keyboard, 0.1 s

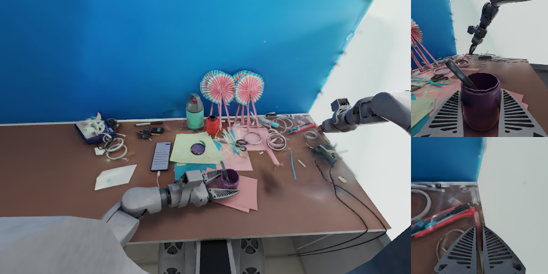R 585 598 593, 20 81 55, 98 -17 -11, 11. L 93 579 302, 89 29 36, 38 0 -93, 83. Base. Head 0 47. Camera 627, 0 74 68, 100 0 0

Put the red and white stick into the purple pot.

R> a1 r4 x11 L> x40
